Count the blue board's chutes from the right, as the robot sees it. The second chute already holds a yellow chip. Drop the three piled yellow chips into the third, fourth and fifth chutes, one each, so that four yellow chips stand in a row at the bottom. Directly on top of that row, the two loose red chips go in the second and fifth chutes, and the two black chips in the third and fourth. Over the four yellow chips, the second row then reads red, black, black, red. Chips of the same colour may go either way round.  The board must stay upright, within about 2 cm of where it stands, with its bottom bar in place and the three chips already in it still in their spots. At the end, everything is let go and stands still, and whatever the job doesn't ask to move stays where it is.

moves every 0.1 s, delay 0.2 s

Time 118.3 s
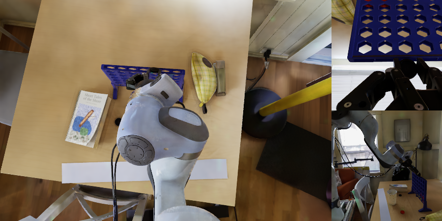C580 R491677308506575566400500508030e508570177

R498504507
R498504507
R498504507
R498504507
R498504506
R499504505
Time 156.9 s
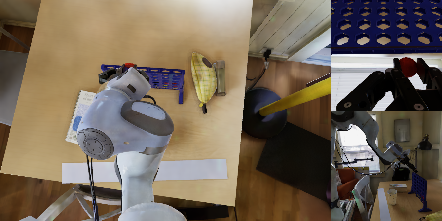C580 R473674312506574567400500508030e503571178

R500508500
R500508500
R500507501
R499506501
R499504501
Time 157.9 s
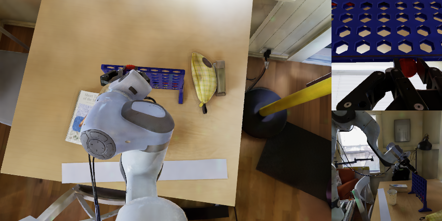C580 R473677312506574567400500508030e502572180

R500500500500500500519
R500500500500500500519
R500500500500500500511
hold
hold
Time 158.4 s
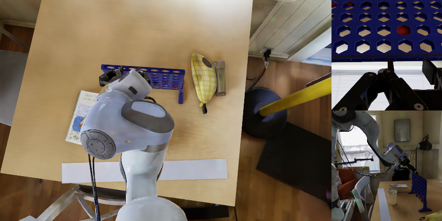C580 R473677312506574567400500508048e502572180

hold
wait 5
R500496496
R499492492
R498484479500500500539
R499476466500500500539
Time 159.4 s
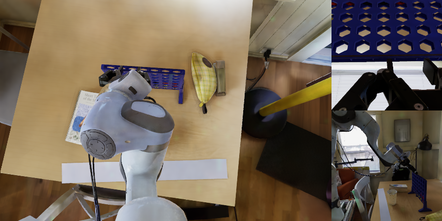C580 R473677312505574567400500508049e502572179

R501474455499500499536
R504477450499501499526
R506481450499502499516
R507486455498502499507
R507491465
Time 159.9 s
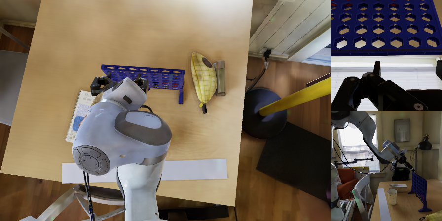C580 R470671304504573568400499506085e506569173

R506493470
R505495473
R504496474499501497500
R504496475499501497500
R504496476
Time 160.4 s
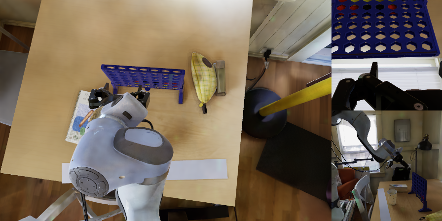C580 R470668296503574567400498507088e511566165

R505495477
R505495478
R505496480
R505496483
R505497486
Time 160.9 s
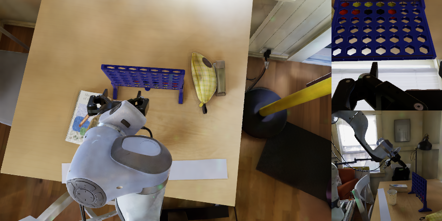C580 R470667292503574567400499507088e513565162

R505497488
R505498489
R505498489
R504498490
R504498493
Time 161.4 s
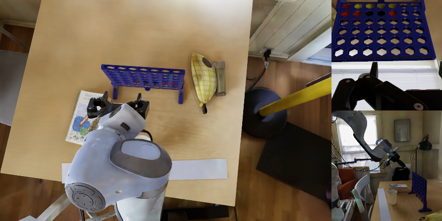C580 R470667290504574567400499507088e515565160

R503498496
R502499499
hold
R501501502
R501502502
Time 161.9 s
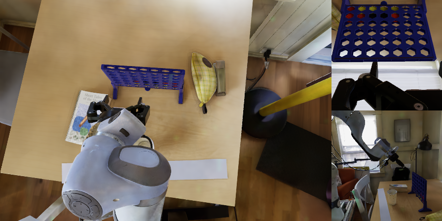C580 R471666287506574567400500508088e516565158

R500502502
R500502502
R499501502
R499501502
R499501502
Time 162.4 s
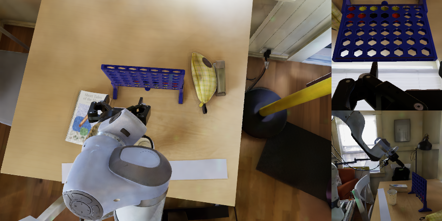C580 R471666288506574567400501508088e516565158

R499501502
R499501502
R499501502
R498500502
R498499502
R498498502
R499498502
R499499502
hold
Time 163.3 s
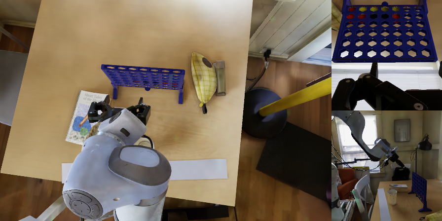C580 R471666288506575566400501508088e516565158

hold
hold
hold
hold
hold
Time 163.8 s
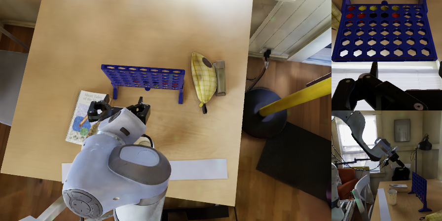C580 R471666288506574567400501508088e516565158

done
